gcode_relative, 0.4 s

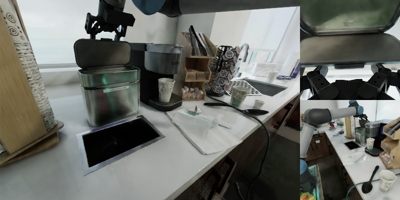R 819 325 322, 63 5 -77, -8 100 0, 85. Camera 264 484 324, 73 -53 -42, -57 -82 5

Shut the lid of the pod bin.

G91 G1 X-45.8 Y-3.8 Z28.3 A-0.4 B4.1 C-0.4 S85.0
